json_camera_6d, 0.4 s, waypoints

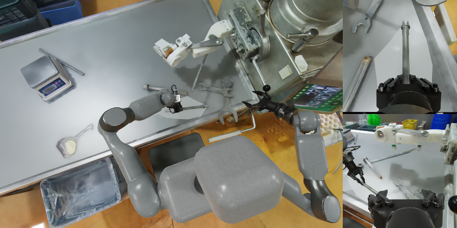R 439 -100 1002, -55 -42 72, 73 -66 17, 89. L 76 -35 1248, 42 18 89, 12 96 -25, 19. Camera 1212, 0 -25 -97
{"right": {"position": [0.439, -0.100, 1.002], "rotation": [-0.404, -0.618, -0.674, 0.730, -0.663, 0.169], "gripper": 0.089}, "left": {"position": [0.076, -0.035, 1.248], "rotation": [0.901, -0.212, -0.378, 0.122, 0.961, -0.249], "gripper": 0.019}}

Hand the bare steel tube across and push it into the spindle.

{"right": {"position": [0.439, -0.100, 1.002], "rotation": [-0.404, -0.618, -0.674, 0.730, -0.663, 0.169], "gripper": 0.089}, "left": {"position": [0.096, -0.016, 1.096], "rotation": [0.901, -0.208, -0.380, 0.120, 0.963, -0.243], "gripper": 0.000}}
